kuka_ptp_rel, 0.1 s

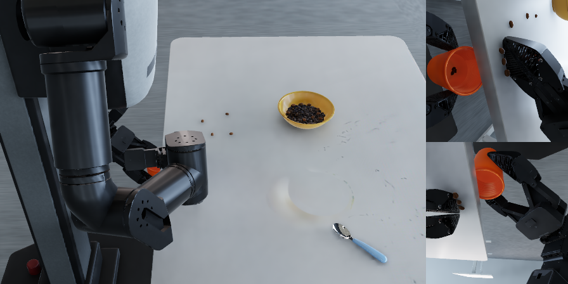R joints -9 -32 64 -99 85 -35 12, 117 129 10, -11 83 -54, -8 54 84, 0. L joints 27 33 -66 -73 13 -38 43, 71 104 -78, 79 -28 -55, -33 -94 0, 61. Camera 198 -942 943, 1 76 -66, 100 -1 0

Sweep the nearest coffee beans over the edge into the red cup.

R: PTP_REL {A1 0.02, A2 -0.04, A3 0.00, A4 -0.01, A5 0.04, A6 0.01, A7 -0.05}
L: GRIP(21.1)
